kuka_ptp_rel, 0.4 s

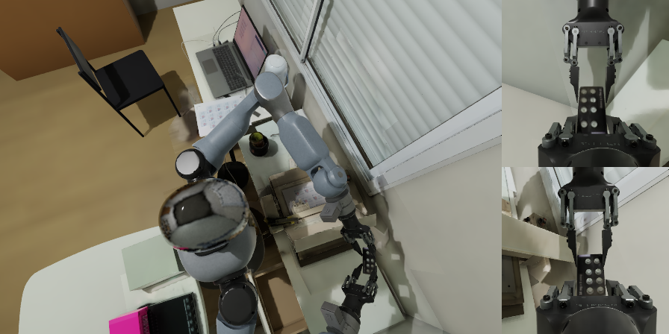R joints -146 28 121 135 30 -5 -27, 418 -291 551, 82 41 -41, 54 -32 78, 44. L joints 137 66 -114 -105 -35 14 20, 436 -253 554, 21 -86 -47, -53 30 -79, 43. Camera 84 -83 1392, 11 29 -95, 93 -36 0

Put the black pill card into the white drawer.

R: PTP_REL {A1 -0.09, A2 0.00, A3 -0.02, A4 -0.06, A5 -0.01, A6 0.20, A7 0.12}
R: GRIP(34.3)
L: PTP_REL {A1 0.00, A2 0.00, A3 0.00, A4 0.01, A5 0.06, A6 0.00, A7 0.08}
L: GRIP(39.5)
